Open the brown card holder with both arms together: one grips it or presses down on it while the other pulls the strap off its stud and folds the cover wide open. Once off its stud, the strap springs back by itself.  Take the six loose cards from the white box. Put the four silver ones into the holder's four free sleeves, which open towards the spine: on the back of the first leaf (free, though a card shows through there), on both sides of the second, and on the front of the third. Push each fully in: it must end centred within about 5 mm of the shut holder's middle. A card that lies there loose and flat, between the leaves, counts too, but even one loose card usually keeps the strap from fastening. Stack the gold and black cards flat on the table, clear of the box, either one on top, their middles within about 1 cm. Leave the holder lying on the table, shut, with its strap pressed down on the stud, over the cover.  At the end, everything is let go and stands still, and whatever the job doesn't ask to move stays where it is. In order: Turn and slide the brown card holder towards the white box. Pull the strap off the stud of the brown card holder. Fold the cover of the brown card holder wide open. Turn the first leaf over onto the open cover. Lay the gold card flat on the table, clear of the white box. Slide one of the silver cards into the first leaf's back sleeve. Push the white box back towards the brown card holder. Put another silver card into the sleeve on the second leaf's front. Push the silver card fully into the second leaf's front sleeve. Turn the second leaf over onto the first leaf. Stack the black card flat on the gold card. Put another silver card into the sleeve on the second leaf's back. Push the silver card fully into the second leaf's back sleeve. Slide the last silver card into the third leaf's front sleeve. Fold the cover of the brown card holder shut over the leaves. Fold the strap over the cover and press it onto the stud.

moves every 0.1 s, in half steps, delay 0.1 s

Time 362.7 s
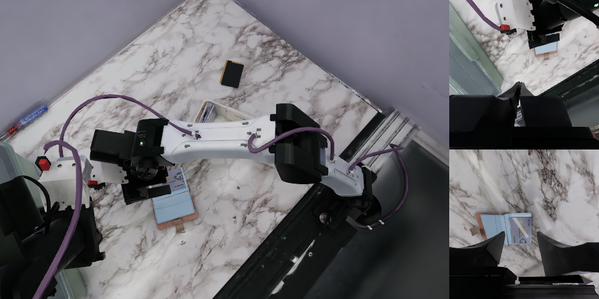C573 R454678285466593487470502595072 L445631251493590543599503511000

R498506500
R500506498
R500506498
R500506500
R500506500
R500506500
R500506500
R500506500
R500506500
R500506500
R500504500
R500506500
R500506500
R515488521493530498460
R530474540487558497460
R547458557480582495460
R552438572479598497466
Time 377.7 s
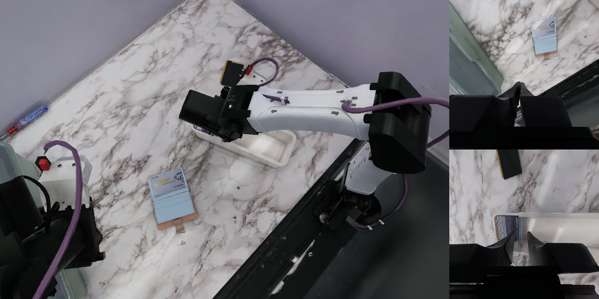C573 R502672327505579561588526459029 L445631251493590543599503511000

R502516500
R502518500
R502520500
R502524500
R504522499
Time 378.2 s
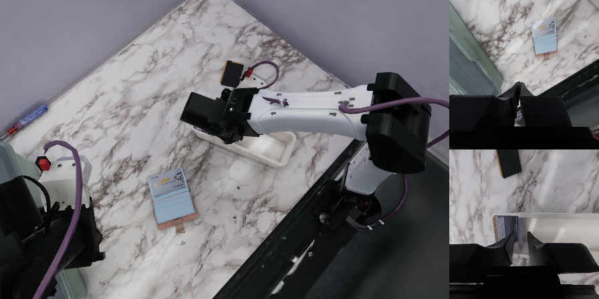C573 R502674327504579561587527459029 L445631251493590543599503511000

R504518499
R503516497
R505516497
R505516497
R506514499
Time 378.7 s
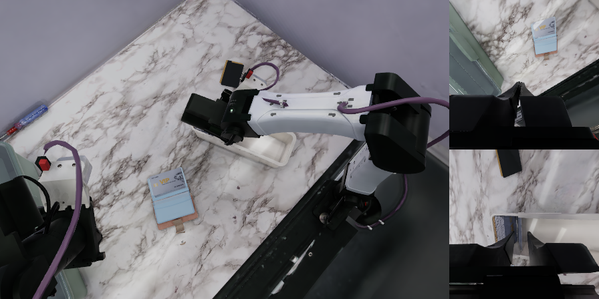C573 R502675327503579561587528459029 L445631251493590543599503511000

R504510499
R500504500
hold
hold
hold
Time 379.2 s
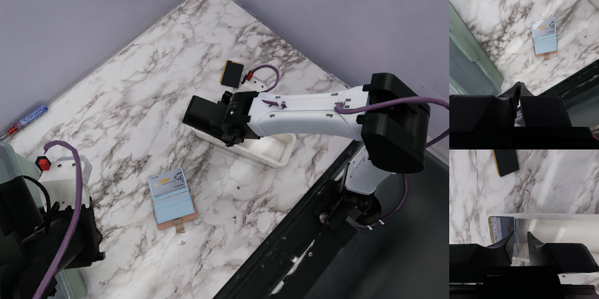C573 R502677327504579561587528459029 L445631251493590543599503511000

R494498501
R489498505
R485496508500500500493
R478490510500500502493
R476482510501500504494
R476480510501500504493
R478482511500500502493
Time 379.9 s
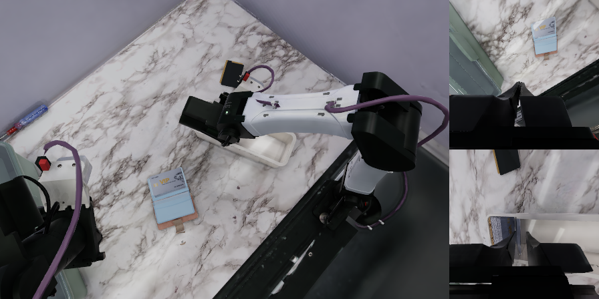C573 R501678327504579561587527459022 L445631251493590543599503511000

R483486508500500502495
R487486507
R493486504500500502484
R495486503500500502484
R495486503500500502491
